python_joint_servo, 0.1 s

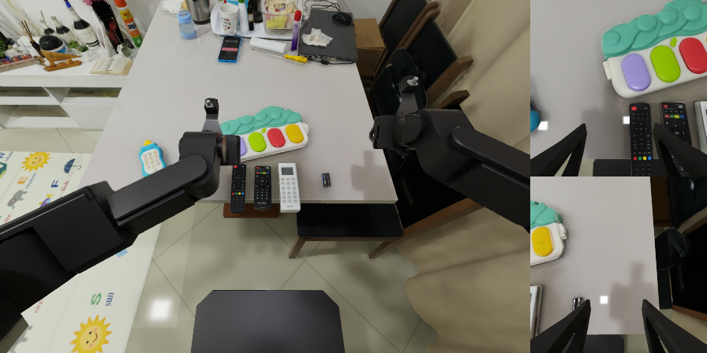R joints -35 45 58 -106 -55 -50 52, 583 -259 180, 58 0 -81, 0 -100 0, 50. L joints 31 -25 -62 99 33 59 -62, 568 134 130, 56 1 -83, 1 -100 -1, 67. Torso joints 14. Base. Camera 219 25 611, 50 -1 -87, 0 -100 1
right.servo_j([-0.612, 0.794, 1.007, -1.844, -0.957, -0.869, 0.908])
right.gripper.move(0.050)
left.servo_j([0.539, -0.438, -1.075, 1.726, 0.583, 1.025, -1.078])
left.gripper.move(0.067)
torso.move(0.014)
base.move(0.000, 0.000, 0.000)

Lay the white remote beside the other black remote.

right.gripper.move(0.052)
left.servo_j([0.539, -0.479, -1.043, 1.757, 0.627, 0.981, -1.078])
left.gripper.move(0.068)
